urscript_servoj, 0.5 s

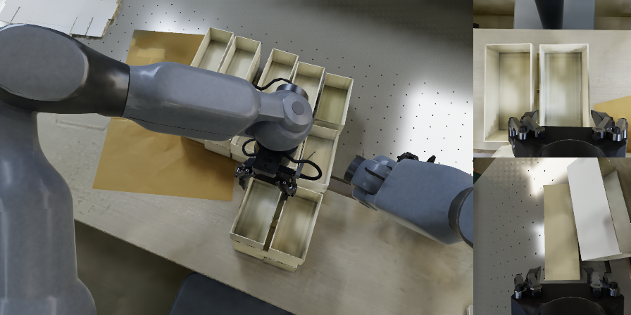R joints 55 83 -134 92 -82 37 -20, 635 -243 65, 58 -36 -73, -76 10 -65, 63. L joints 122 68 -82 -99 -16 -27 63, 410 66 151, -13 0 -99, -4 100 0, 85. Camera 115 7 967, 39 16 -90, 38 -92 0
servoj([0.9606, 1.4470, -2.3421, 1.6002, -1.4311, 0.6403, -0.3523]) # right
rq_move(75) # right
servoj([2.1309, 1.1846, -1.4342, -1.7250, -0.2873, -0.4664, 1.0942]) # left
rq_move(11) # left

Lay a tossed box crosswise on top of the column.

servoj([0.9602, 1.4460, -2.3437, 1.5989, -1.4363, 0.6399, -0.3417]) # right
rq_move(110) # right
servoj([2.1404, 1.1787, -1.4443, -1.7213, -0.2837, -0.4635, 1.1007]) # left
rq_move(15) # left
